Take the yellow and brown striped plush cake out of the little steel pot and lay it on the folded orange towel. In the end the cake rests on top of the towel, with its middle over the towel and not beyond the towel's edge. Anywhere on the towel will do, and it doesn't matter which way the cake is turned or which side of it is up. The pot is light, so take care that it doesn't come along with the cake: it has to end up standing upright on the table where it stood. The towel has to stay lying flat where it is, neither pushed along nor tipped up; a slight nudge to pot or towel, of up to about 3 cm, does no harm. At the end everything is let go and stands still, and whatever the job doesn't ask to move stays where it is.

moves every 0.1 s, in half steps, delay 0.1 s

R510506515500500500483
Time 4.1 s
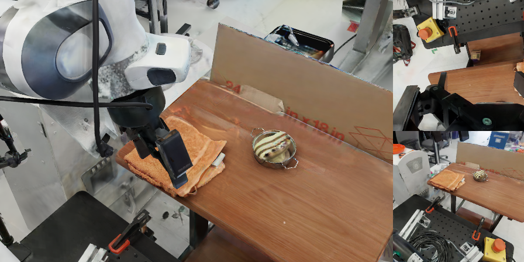C547 R490650359522597489440522577088e405579267

R520514527500502502483
R546532564503502504487
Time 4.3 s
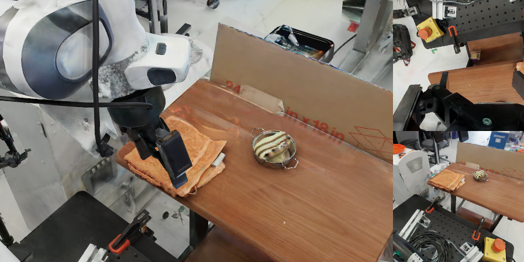C547 R490650359522597490440522577080e406578267

R571548592503504506500
R593564619501508510500
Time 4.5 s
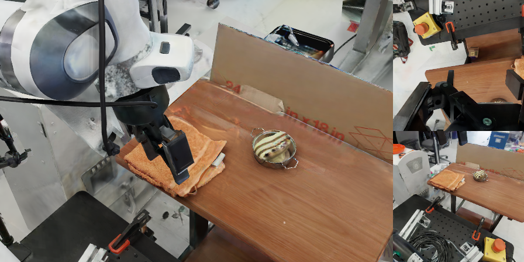C547 R492652363522597492439520577071e408576270

R608572635500512514500
R618578648498514516500
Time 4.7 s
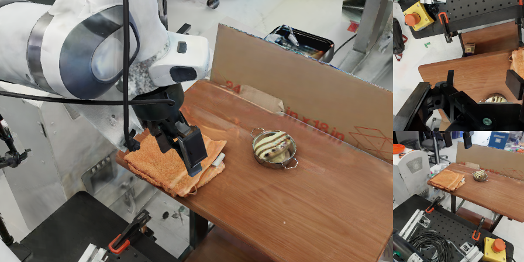C547 R497656370521598494440517578072e414569278

R621582656499514518500
R623586659501514518500
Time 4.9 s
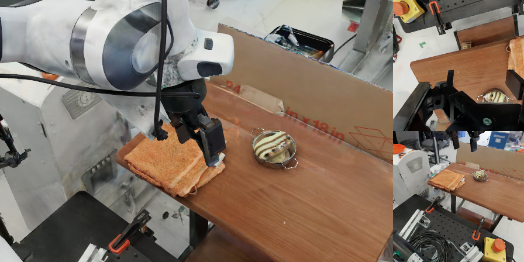C547 R504661379518598495441515579072e423563290

R621588660503514518500
R621590660504514516500
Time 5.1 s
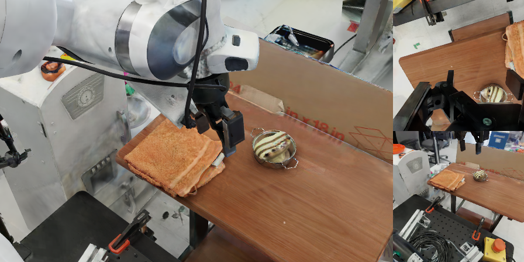C547 R512667389513599496442511581072e436559302

R619590658504512516500
R619594656504512514500
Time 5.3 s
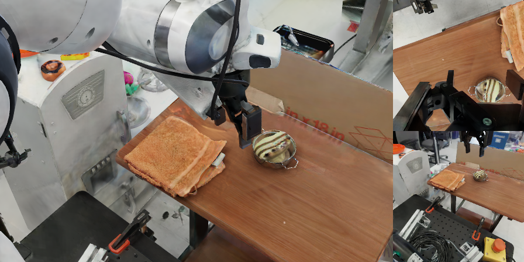C547 R519673400509600497444508582072e448559313

R618598654504512514500
R616606650504512512500
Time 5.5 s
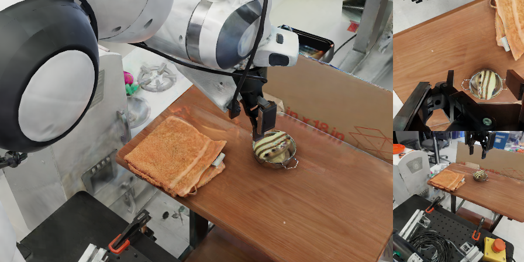C547 R526680410506600498445505584072e460562323

R615612644503510510500
R604612624503508506500
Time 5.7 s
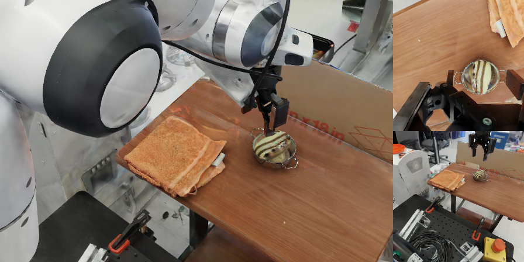C547 R533687419502600499447502585072e471568331

R591612606503508504500
R566592577502506502500
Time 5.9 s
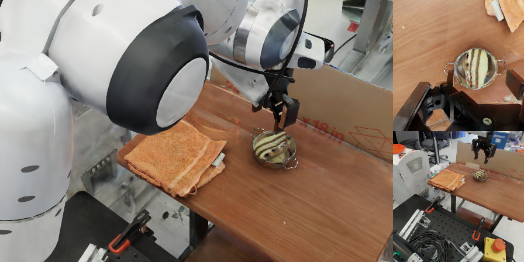C547 R538693426500600500448500585072e478573337

R547572554
R532540536
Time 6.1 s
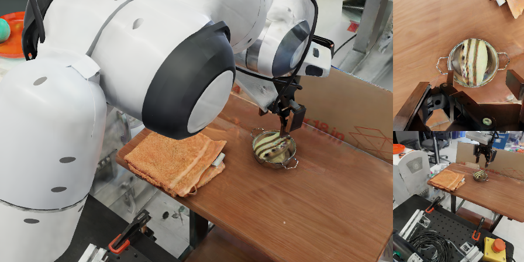C547 R543703432498600501448498586072e485581343

R524514523
R519498515499504494500
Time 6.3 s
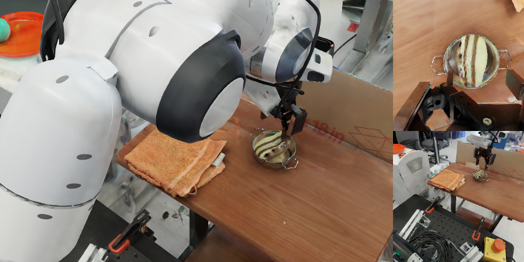C547 R544707434497600501449498586072e488584346

R518494511499504494500
R515496508497504494500
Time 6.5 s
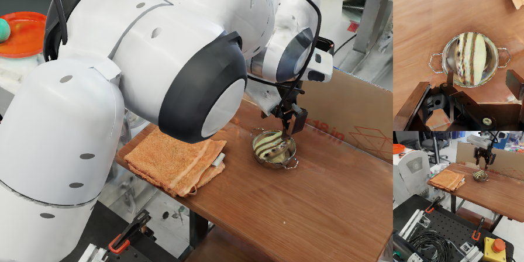C547 R544707435498600501449498586072e488584346

R515498506
R511500504
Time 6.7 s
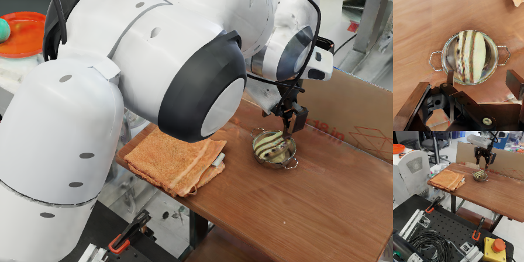C547 R545706435499600501449498586072e488584346

R507502503
R504502499
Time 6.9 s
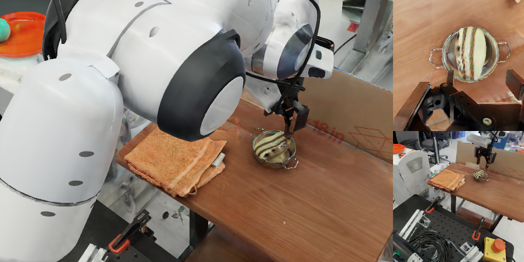C547 R546706436500600501450499586072e487585347

hold
hold
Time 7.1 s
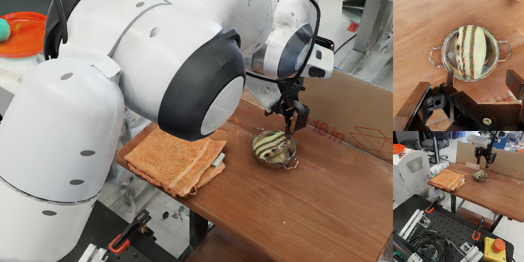C547 R546706436500600501450500587072e488585347

hold
hold
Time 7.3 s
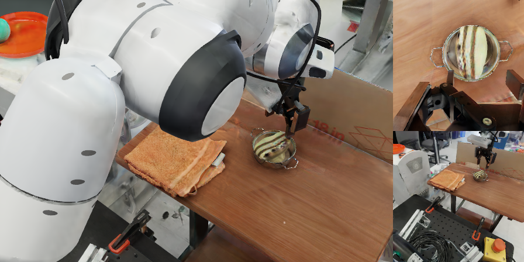C547 R547706436500600500450500587072e488585347

hold
hold
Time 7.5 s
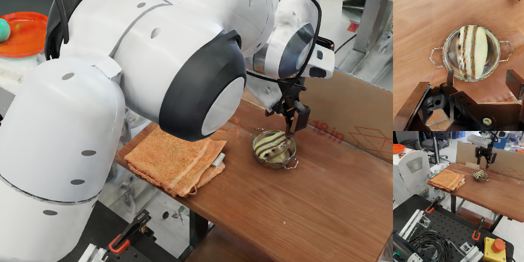C547 R547706436500600500450500587072e488585347

R495510495500498502500
R492520489500496502500
R490544487502492500500
R490564487502490500500
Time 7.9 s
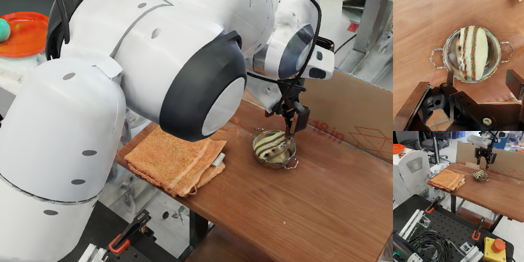C547 R546707435500600499450500587072e488586348

R493566491504490499500
R497560494504490499500
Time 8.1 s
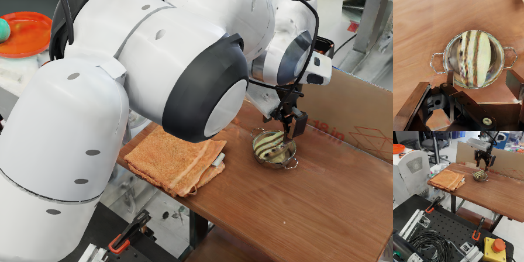C547 R546710434500600499449501586072e489586348

R499544496504492499500
R502528498504492499500
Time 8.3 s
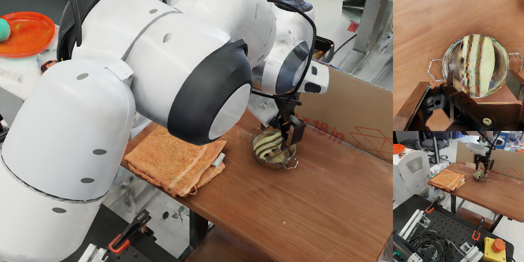C547 R545715434499600498448501586072e490588349

R500516498506492499500
R499510496506492499500
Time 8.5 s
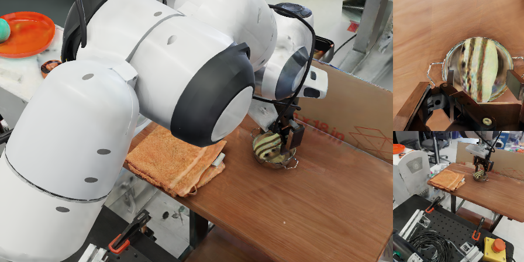C547 R545718433499600498448501585072e491590350

R499506496506494497460
R499504494506494497460
